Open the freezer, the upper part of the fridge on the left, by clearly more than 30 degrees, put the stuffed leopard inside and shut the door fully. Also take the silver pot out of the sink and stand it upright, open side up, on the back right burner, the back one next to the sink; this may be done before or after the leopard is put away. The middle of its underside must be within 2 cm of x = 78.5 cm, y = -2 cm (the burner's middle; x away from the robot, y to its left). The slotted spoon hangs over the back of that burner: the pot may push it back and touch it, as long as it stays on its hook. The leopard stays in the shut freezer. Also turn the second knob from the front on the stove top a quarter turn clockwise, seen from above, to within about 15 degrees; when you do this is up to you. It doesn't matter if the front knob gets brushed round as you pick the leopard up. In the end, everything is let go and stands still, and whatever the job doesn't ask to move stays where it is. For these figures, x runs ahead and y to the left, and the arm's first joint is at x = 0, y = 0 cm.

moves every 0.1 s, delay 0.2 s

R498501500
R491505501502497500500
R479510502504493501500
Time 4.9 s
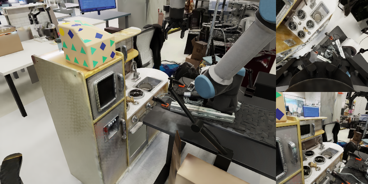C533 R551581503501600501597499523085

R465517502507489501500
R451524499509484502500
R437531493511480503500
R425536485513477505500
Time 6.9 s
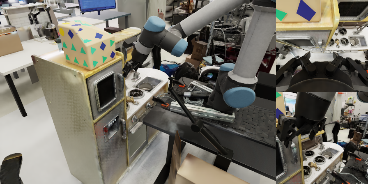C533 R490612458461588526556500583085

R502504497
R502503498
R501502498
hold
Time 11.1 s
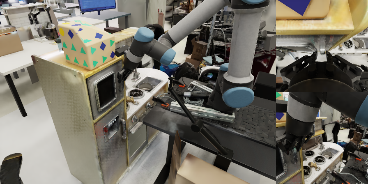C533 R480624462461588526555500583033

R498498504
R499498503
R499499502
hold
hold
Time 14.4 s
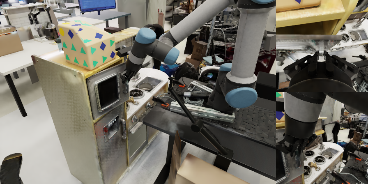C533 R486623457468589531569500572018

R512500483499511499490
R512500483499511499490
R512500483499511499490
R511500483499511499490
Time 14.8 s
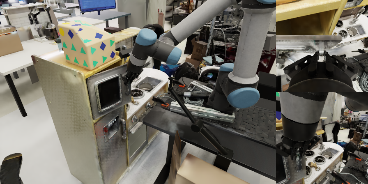C533 R489623454471590533575500566018

R511500483499511499490
R511500483499511499490
R510500482499511499490
R510500482499511499490
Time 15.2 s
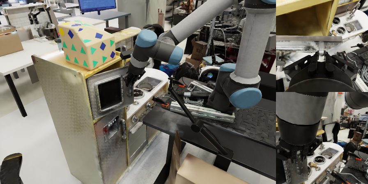C533 R491623450475590535581500559018

R510500482499511499490
R509500482499511499490
R509500482499511499490
R508500482499511499490
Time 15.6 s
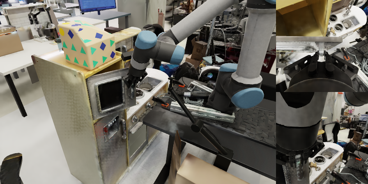C533 R494623445479591536586500551019

R508500482500511500490
R508500482500511500490
R507500482500511500490
R507500482500511500490
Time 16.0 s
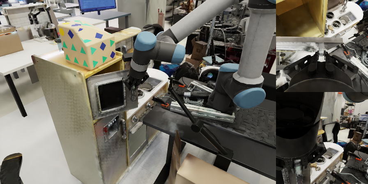C533 R495623441482591537590500543019

R506500482500511499490
R506500482501511499490
R506499482501511499490
R506499481501511500490
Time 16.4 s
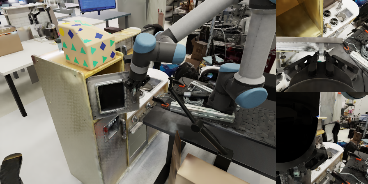C533 R497623436485591538594501535019

R505500481501511500490
R505500481501511500490
R504500481501511499490
R504499481500511499490
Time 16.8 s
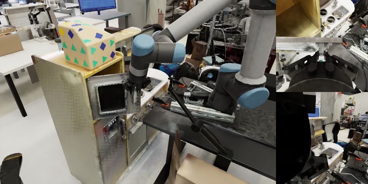C533 R498623431490591539597500525019

R504499485500508499490
R503499486500508499490
R503500486500507500490
R503500487500506500490
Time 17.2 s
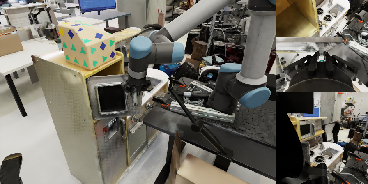C533 R498623427493591540599500517019

R503500487500506500490
R503499488500506500490
R503499488500506499490
R503499489500505499490
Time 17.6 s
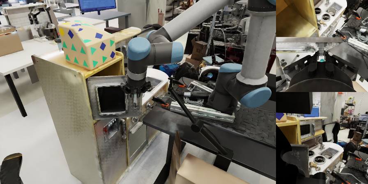C533 R498623424495591540599500512019

R502499489500505499490
R502499490500504499490
R502500490500504500490
R502500491500504500490
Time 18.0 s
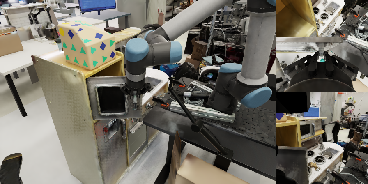C533 R498623422497591541600500507019

R502500492500503500490
R502499492500503500490
R503499493
R503499493500502499490
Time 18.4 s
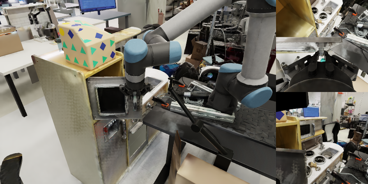C533 R498623420498591541600500503019

R502499494
R502499494500502499490
R502499494
R502499493500502500490
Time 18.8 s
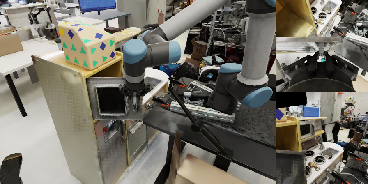C533 R498623419499591541600500501019

R502499493
R502499493500502500490
R502499493
R502499493500502499490
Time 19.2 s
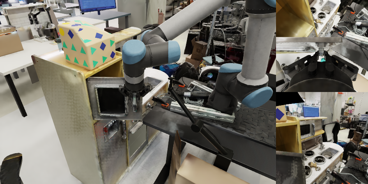C533 R498623418500591541600500499019

R502499494
R503499495
R503499496
R503499496
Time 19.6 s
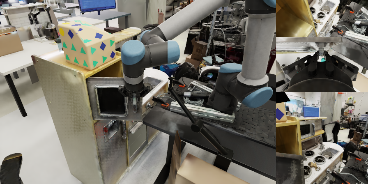C533 R498623417501591541600500497019

R503499497
R503499497
R503499497
R503500497
R503499497
R503499497
R503499497
R503499497
R503500497
R503499497
R503499497500500500514
R503499497500500500514
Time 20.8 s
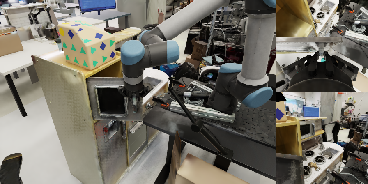C533 R498623417501591541600500497019

R503499497500500500514
R503499497500500500514
R503499497500500499514
R502499498
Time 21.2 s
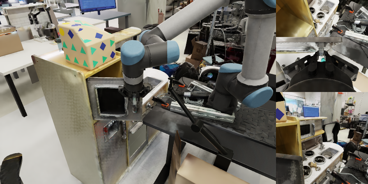C533 R498623417501591541600500497032

R501499498
R501499498
hold
hold
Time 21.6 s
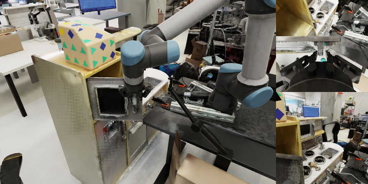C533 R498623417502591541600499497033

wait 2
R499494499
R499488498499499501500
R499482497
R499479496
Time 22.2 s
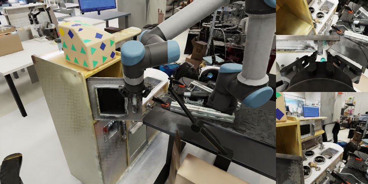C533 R498623416502591541600499497033

R500477495499499500500
R500476495499498500500
R500477495
R500476496498498500500
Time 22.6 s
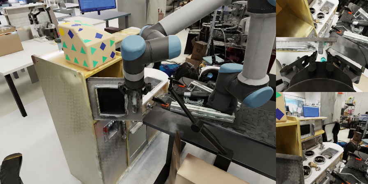C533 R498618415501591540600500498033

R500476497498497500500
R500475498498496500500
R500475499498496500500
R500475499498496500500
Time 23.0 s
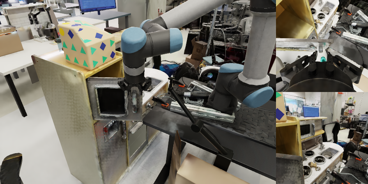C533 R498612414500592539600500500033

R499475499498496500500
R499476500499496500500
R499476500499496500500
R499476501499496500500
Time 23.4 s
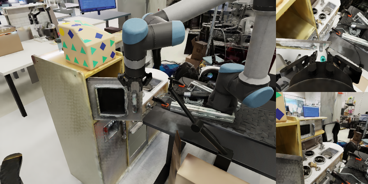C533 R498606413499593538600500503033

R499476501498495500500
R500475501498495500500
R500475501498495500500
R499475501498496500500
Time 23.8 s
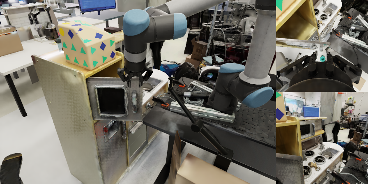C533 R498600413497593536600500507033

R499476502498496500500
R499482502499497500500
R499488503
R499493503
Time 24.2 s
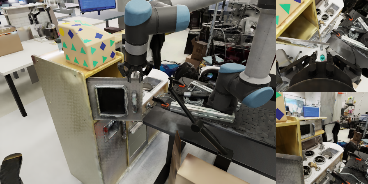C533 R498594412496594535599500511033

R499497504
R499498504
R499499504
R499500503
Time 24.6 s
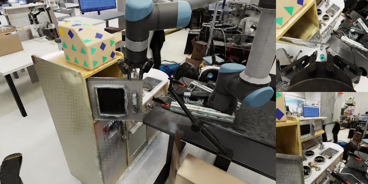C533 R498593412495594534599500513033

R499500502
hold
hold
hold
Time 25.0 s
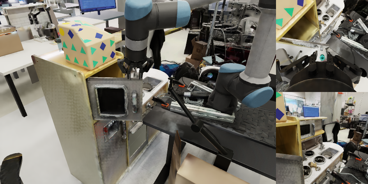C533 R498592413496594534599500512033

hold
R500501502
R501501510499499499500
R502500522498497498500
R505500537497495497500
R508501552495492496500
R512501565494490496500
R517502576494488496500
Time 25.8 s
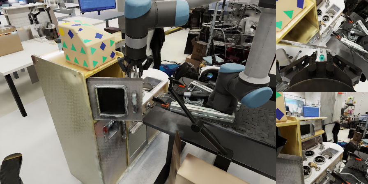C533 R498592418496594533599499514033

R522503583493486497500
R527505587493484497500
R532507587494483498500
R537508586495482499500
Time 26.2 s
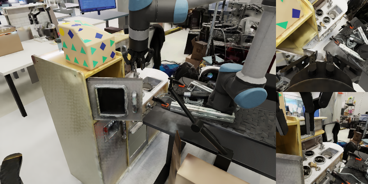C533 R502592435497596528597497524033

R540510581496482501500
R542511576497482501500
R543512568498482502500
R542513560499483502500
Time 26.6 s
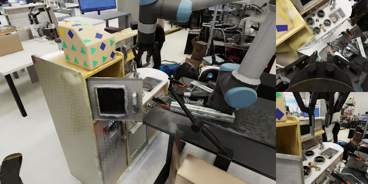C533 R511594459493597522592497539033

R539513551500485502500
R534512542500487502500
R528511533501489502500
R520508523500492502500
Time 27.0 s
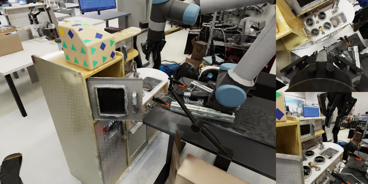C533 R520596473489597521586499551033

R513506514500495501500
R508504507500497501500
R504503503
R502503501
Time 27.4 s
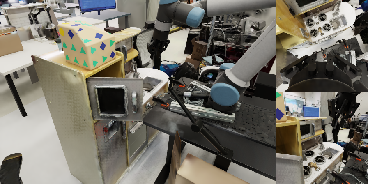C533 R525598478487597520583500556033

R501502500
R501502500
hold
hold
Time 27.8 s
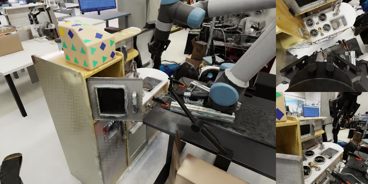C533 R525598479486597520582500557033

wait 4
R497501502
R490506507499500499500
R480513515498501499500
R468523525497502498500
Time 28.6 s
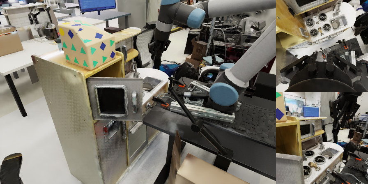C533 R525599479486597520582500557033

R457534535496503497500
R447548545495504497500
R440563553494505496500
R436579559494506496500
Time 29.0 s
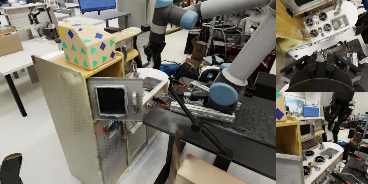C533 R519604484488598518583500556033

R436594563493507496500
R451577549495505497500
R455587549494505497500
R459598548494505496500
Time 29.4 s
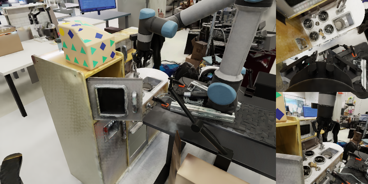C533 R503624499492599513585500552033

R462613549493506496500
R471592539494505497500
R476598536494505497500
R482600532494505497500
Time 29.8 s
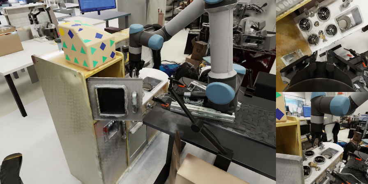C533 R494643509495600508587500549033

R486604529495505497500
R491602525495505497500
R495589520496504498500
R498568514497503498500
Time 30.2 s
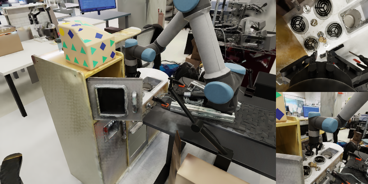C533 R489667517498600504589500545033

R499545509498502499500
R499527505
R499514503
R499507502
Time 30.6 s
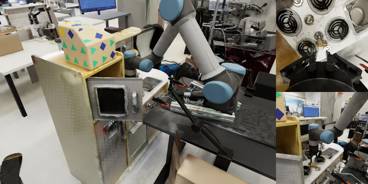C533 R489685520500600501590500543033

R499504501
R499502501
hold
hold
